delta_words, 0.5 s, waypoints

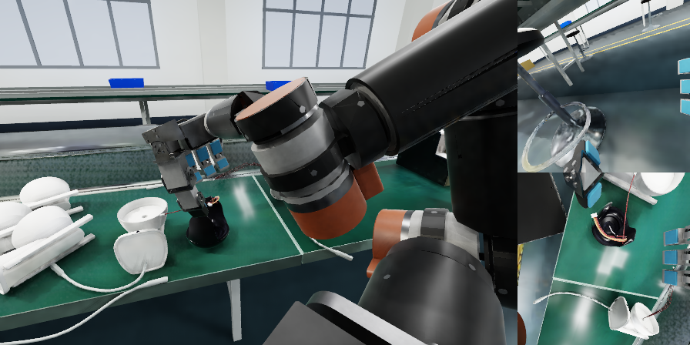R -94 224 397, 29 96 -4, -5 -3 -100, 116, tips -101 -41 147, -147 -179 139, -118 -195 137, -89 -213 135. L -583 785 -151, -87 38 30, 36 7 93, 144, tips -105 36 147, -156 204 127, -127 221 126, -95 235 127. Base. Head -51 25. Camera 335, 0 41 91, 100 -1 0

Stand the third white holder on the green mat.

R left 36 up 21 near 4 tipnear 2 ccw 7 open 3t500500500i500501500m500500500r500500500 L right 0 close 1i499501499m500500500 B500500499 E501499
